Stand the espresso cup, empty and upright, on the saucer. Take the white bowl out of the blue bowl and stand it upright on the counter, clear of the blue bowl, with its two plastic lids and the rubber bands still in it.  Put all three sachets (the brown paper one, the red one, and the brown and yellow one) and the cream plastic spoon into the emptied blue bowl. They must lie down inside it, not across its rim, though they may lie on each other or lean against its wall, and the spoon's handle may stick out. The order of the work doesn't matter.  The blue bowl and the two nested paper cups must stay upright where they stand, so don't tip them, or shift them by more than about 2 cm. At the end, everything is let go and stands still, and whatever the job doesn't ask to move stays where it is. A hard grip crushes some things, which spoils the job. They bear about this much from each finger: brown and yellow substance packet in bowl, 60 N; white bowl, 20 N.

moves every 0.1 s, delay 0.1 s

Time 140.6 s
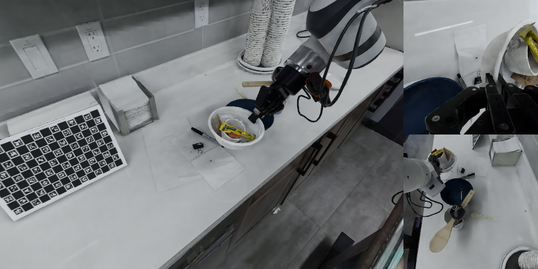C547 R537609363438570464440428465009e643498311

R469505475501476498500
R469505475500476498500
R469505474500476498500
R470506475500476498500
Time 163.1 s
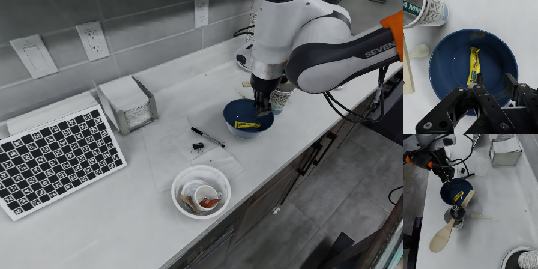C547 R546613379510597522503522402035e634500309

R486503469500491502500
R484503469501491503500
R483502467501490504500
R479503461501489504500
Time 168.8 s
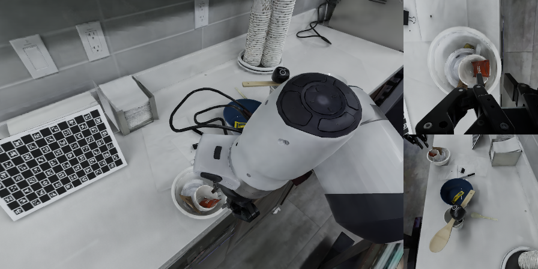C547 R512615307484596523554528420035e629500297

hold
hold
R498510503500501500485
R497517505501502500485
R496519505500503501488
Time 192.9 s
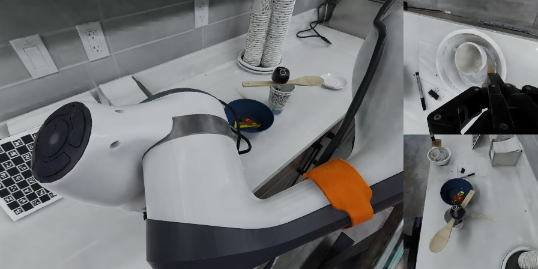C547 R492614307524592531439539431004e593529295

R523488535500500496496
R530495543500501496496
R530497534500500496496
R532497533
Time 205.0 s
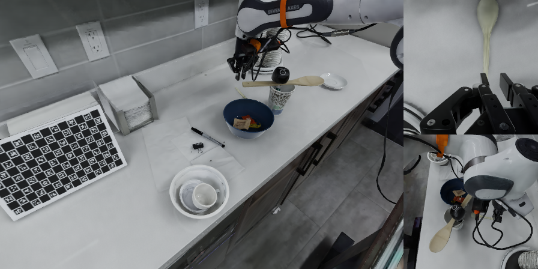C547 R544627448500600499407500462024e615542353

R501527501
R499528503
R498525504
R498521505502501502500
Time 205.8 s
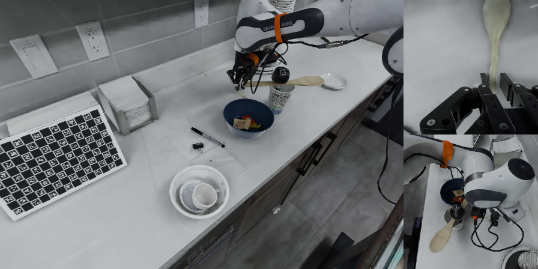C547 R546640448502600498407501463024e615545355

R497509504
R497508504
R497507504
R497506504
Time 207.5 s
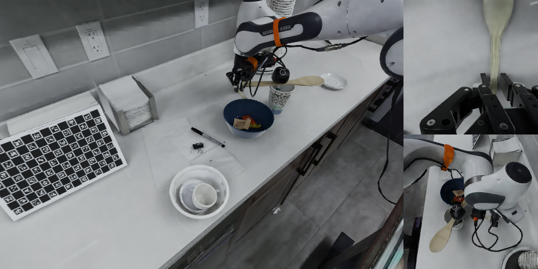C547 R545642449500600500407500463024e614546355

R500505499
R500505499500500500476
R500505499500500500476
R500505499499500500479
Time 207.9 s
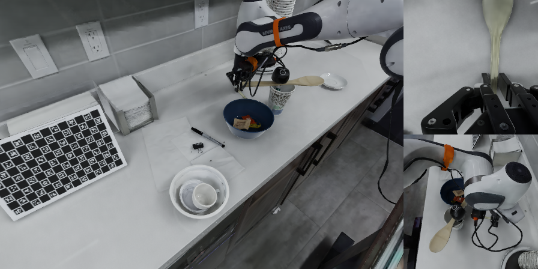C547 R545642449500600500407500463016e614546355

R501502498499500500489
R500502498499500500490
R500502497499500500490
R500502497
R500502497
R500502497
R500502497
R500496497
R500490497
R499475496
R497461495
R495447493
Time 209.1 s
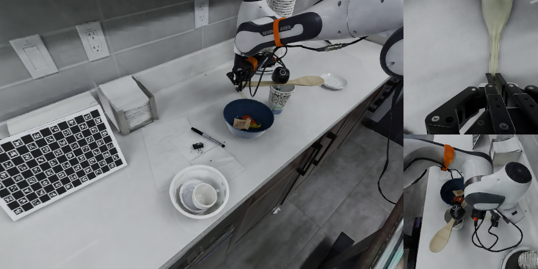C547 R545642449500600501407500463010e614546355

R494437489
R488439481501497500490
R484445473503494499490
R480459463505490499490
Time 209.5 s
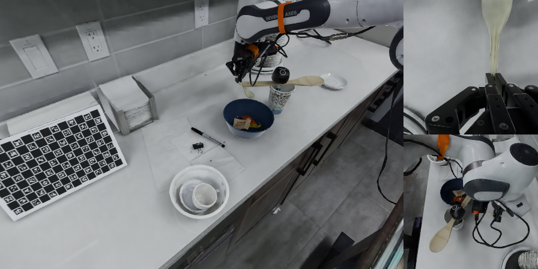C547 R542629448499600503407500463010e615541352

R480470455508487498490
R484478459509487497490
R486481458509486497490
R487480458510486497490
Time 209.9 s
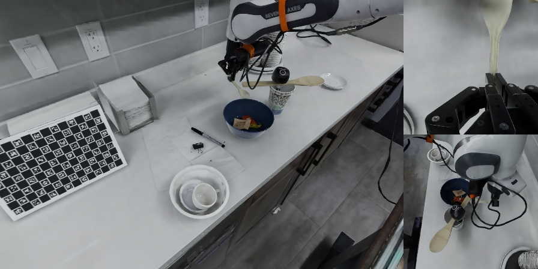C547 R532623439497600509412502453010e613533345

R490480463510487498490
R492478459511486498490
R495477456512485498490
R499478462510487498490
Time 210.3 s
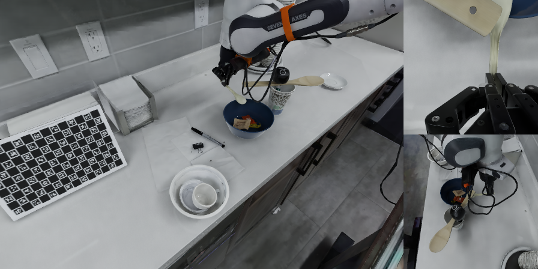C547 R525621428496598518418507443010e613525338

R508478459511486498490
R516478457512485499490
R519480464510487499490
R523479460511487499490
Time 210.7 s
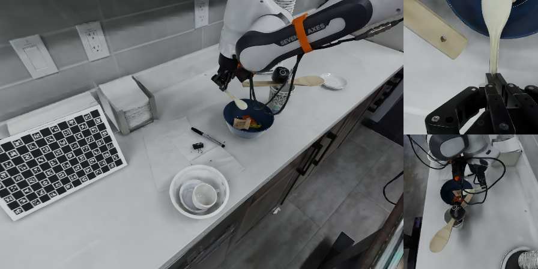C547 R523619418493596527427514433010e616517330

R525477458512485499490
R523478463511487499490
R523482462512486499490
R523486463513485499490
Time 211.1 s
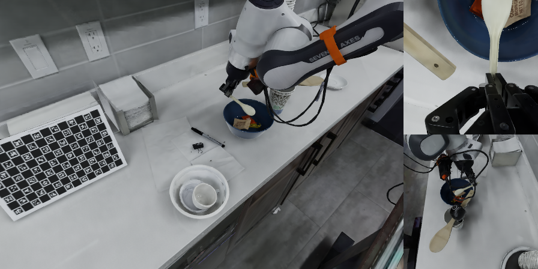C547 R527617407489593535437521425010e622509323

R519498471510489499490
R516507478507493499490
R510506488504497499490
R505505497504498500490
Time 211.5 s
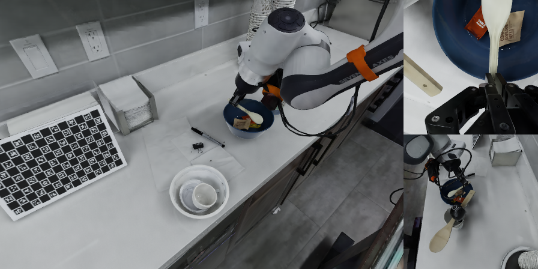C547 R532621398486591540444527421010e627505318

R501503502503499500490
R499502504503499500490
R497502505503499500490
R496502506504499499490
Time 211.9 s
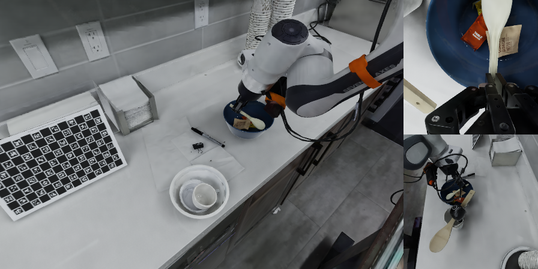C547 R533625396486591540444526421010e626505318

R495498506504499499490
R495498506503499499490
R494498506503498500490
R494499507503498500490
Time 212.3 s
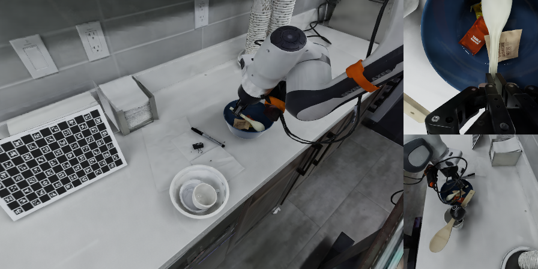C547 R534628396486591540445526421010e625506319

R495498507504499500490
R495496507504499499490
R495493506503499499490
R495492506503499499490
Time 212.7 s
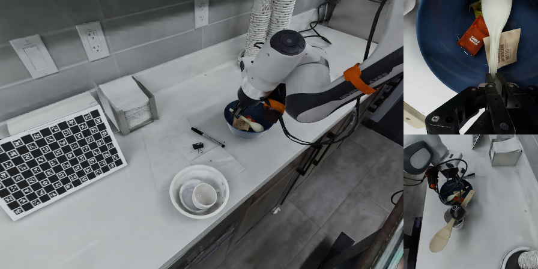C547 R534629396486590540445527421010e624507320

R495492506503499499490
R495492506503499499490
R495492506503499499490
R496493506
R498495505
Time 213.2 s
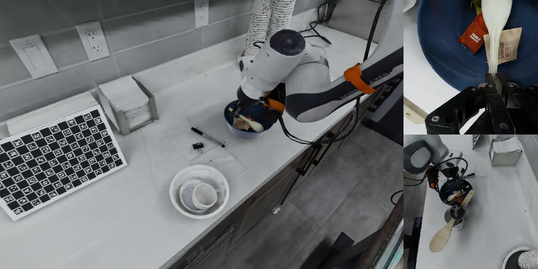C547 R533628397485590542446528421010e624507320

R500497503
hold
hold
hold
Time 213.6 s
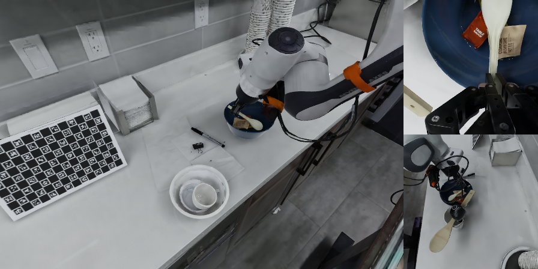C547 R532627398486589543446529421010e624507319

hold
hold
R501492498500500500514
R501483496500500500513
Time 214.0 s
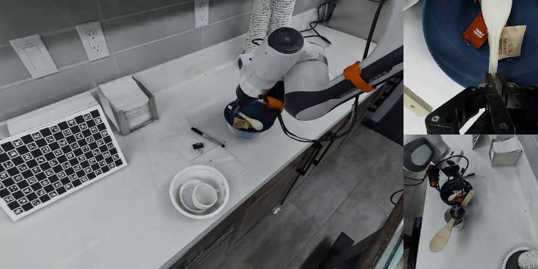C547 R532627398486589543446529421010e624507319

R501468489498492499513
R502454482496485498505
R499459468494481497500
R497470458493479496500
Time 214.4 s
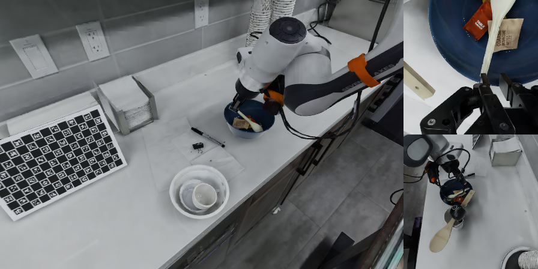C547 R530620396485590541451529418023e627505318

R497484453493480496500
R495495449493481496500
R494500449493481497500
R493501449493481497500
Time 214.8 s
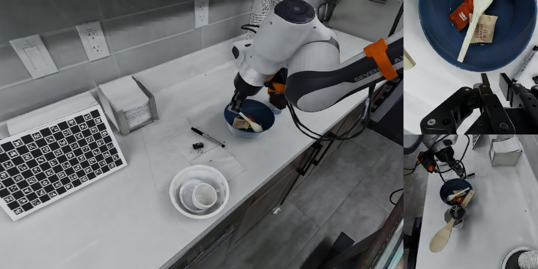C547 R526615384481592534468527409023e630502314

R493500449494481497500
R492499450494481497500
R492498450494481497500
R492497450494481497500
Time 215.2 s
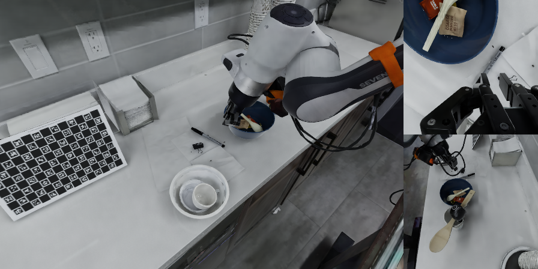C547 R520616370479595525485523404023e630502312

R491497450494481497500
R490497450494481498500
R488496451494481498500
R486496451494480498500
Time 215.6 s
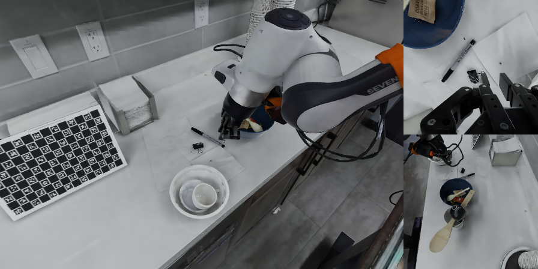C547 R516617356479596517503518402023e629502310

R485496451494480497500
R483497452493481497500
R481498452493481498500
R480500455493482498500
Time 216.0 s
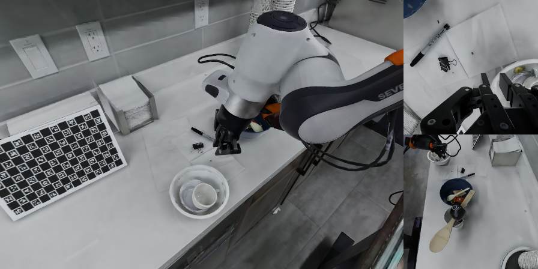C547 R512616341480598509521513403023e628502309

R484501466494486499500
R485501471495487499500
R487500475495489499500
R488500477495489500500
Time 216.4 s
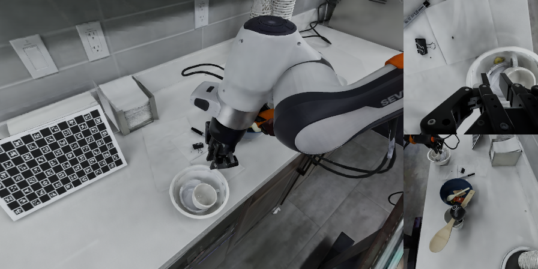C547 R508617331482598504534510406023e626503309

R489499478495491500500
R490499481495492500500
R491499483495493500500
R492498485495493500500
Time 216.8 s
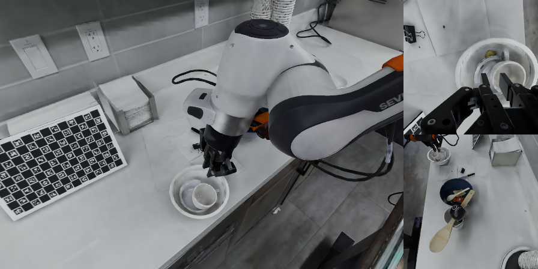C547 R506617326483599501540508409023e624504309

R492498486496494500500
R492498486496494501500
R492498486496494501500
R494499489496495501500
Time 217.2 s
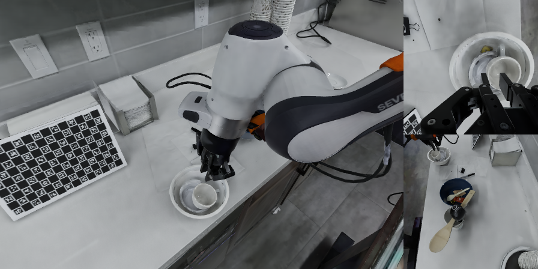C547 R504617323484599499544506410023e623505309

R495498492496496501500
R496498494496497501500
R497498494496497501500
R497498495496497501500
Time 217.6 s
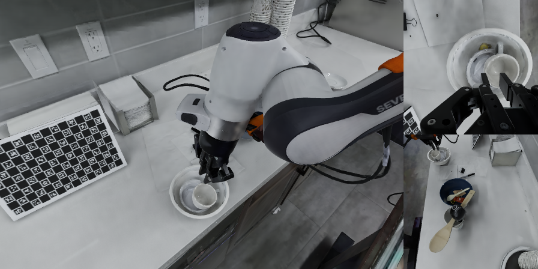C547 R504617322484599498545506411023e622505309

R497498495496498501500
R497498496497498501500
R498498498
hold
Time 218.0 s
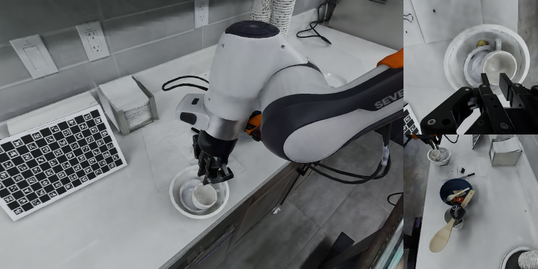C547 R503617321483598495547504412023e622505309

hold
hold
hold
hold
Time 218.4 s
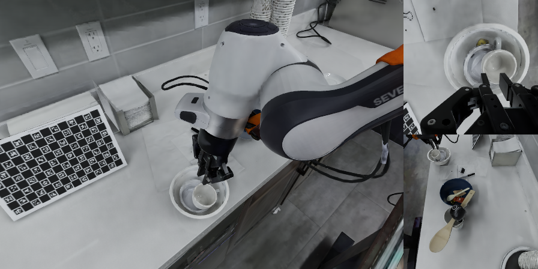C547 R503616321483598495548503412023e622505310

hold
R499506502498500500500
R498512505496500500500
R496517507495499501500
R494519508495499501500
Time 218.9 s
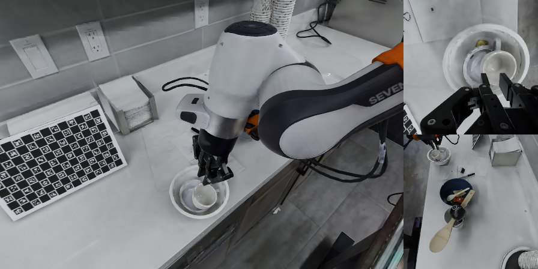C547 R503618321483598492548501412023e621506310

R492519505496499502500
R491518502
R492512499
R492511498
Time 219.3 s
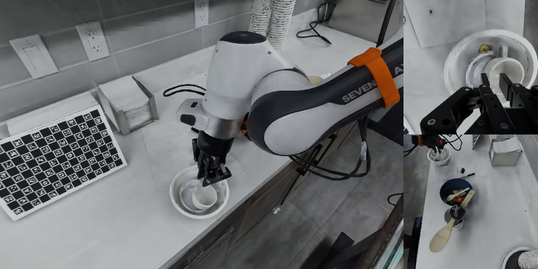C547 R503623323484598488549497413023e619508313

R493509498
R493509499
R494510500
R494510500
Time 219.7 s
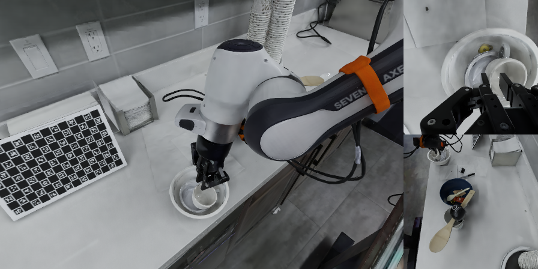C547 R502626322484598487549496413023e617509314

R493511500
R494509500
R494506500
R495503500
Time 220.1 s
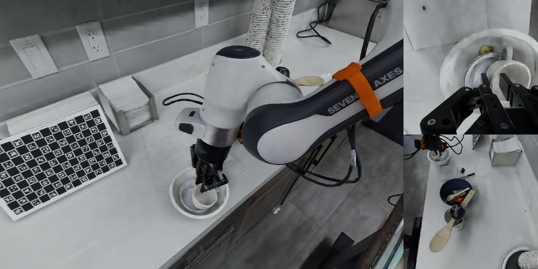C547 R501629322484598486548496413023e616510315

R495501501503500502500
R495501501503500502500
R495501501503500502500
R497502501
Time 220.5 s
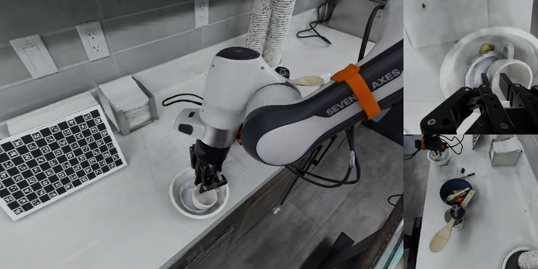C547 R501629322483598486548496413023e616510315

R499502502
R501502503
R502501503
R502501502
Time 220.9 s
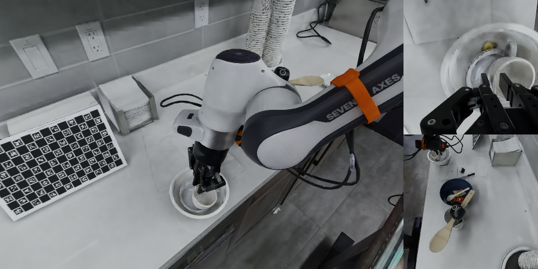C547 R500629322482598488549499413023e615511315

R502500501
hold
hold
hold
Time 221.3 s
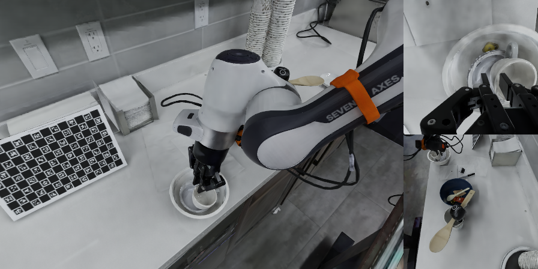C547 R500629322482598489548499413023e615511315

hold
hold
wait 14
R500500500500500500477
R500500500500500500477
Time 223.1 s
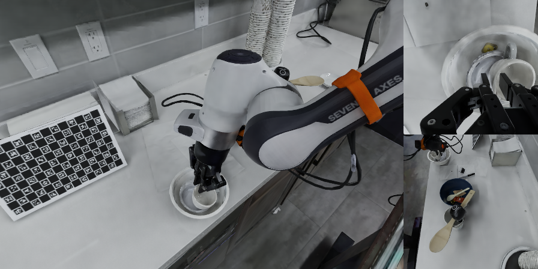C547 R500629322482598489548499412021e616510315

R500500500500500500481
R500500500500500500490
R500501500499500499494
R500501500499500499494
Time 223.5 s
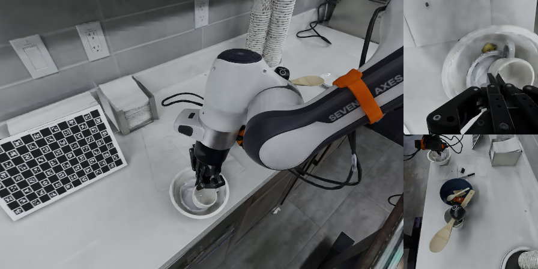C547 R500629322482598489548499412006e616510315

R500501500499500499495
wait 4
R501493499
R501485499499501500495
R504468498498506499495
R506452498498511499495
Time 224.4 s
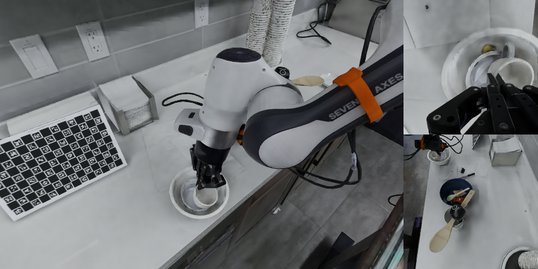C547 R501629322483598489548498412006e617510314

R516448504497515499495
R525451510497517499495
R524467509497513499495
R533482514497513499495
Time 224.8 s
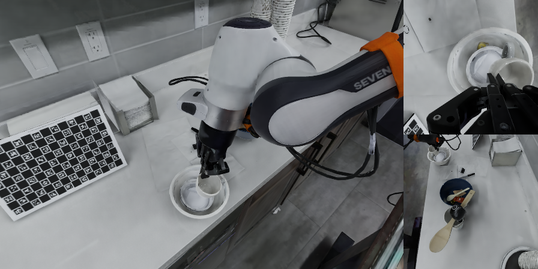C547 R504616324483598489536495407006e622505311

R538493517497513499495
R543497521497513499495
R535497516498510500495
R535495517499511501495
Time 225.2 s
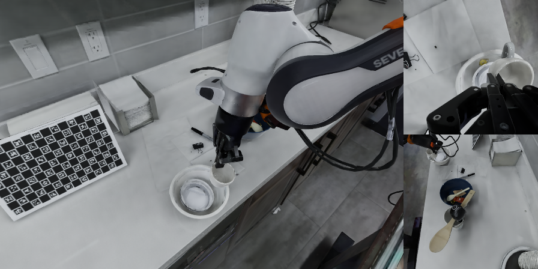C547 R514615330485598487524491403006e629502309

R536493517499511501495
R540493520499513501495
R531493516499510501495
R533493517499511501495
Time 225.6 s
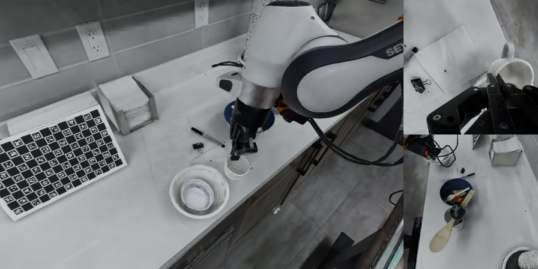C547 R524615336486598487514489402006e634499307

R534494518499511501495
R539494521499513501495
R531494516499510501495
R533494516499511501495
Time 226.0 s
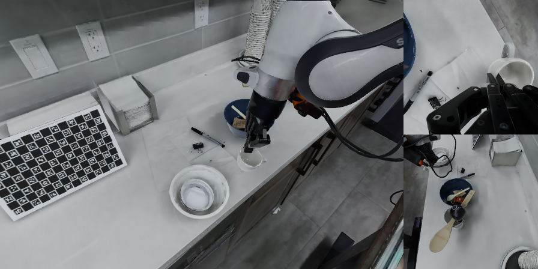C547 R534615343486598487503487401006e640497305

R534494517499511501495
R539494520499513501495
R531493516499510501495
R532493516499511501495
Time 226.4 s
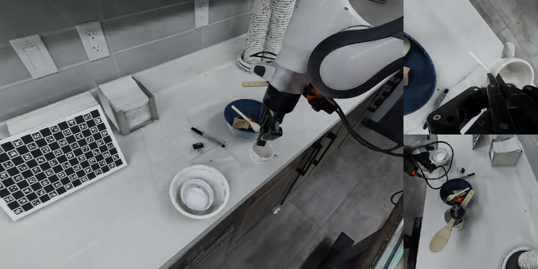C547 R544616349485598487492486401005e644496303

R533493516499511501495
R538494519498513500495
R531493515498510500495
R532493516498511500495
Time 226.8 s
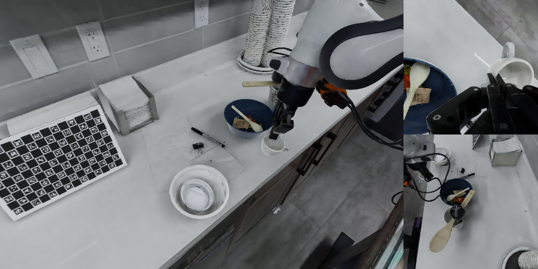C547 R554616355485598487482485403005e649495301

R532493517499511501495
R536494520498513500495
R529494515499510501495
R530494517499510501495
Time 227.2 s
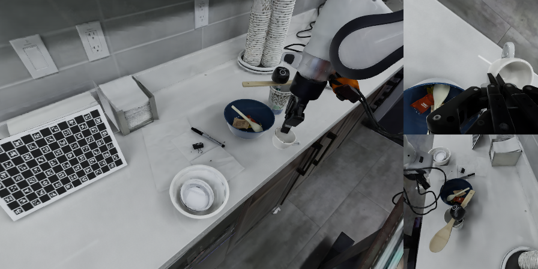C547 R565616361486598487471483406005e652494300

R531494518499509501495
R535494521499510501495
R528494516499508501495
R529495518499507501495
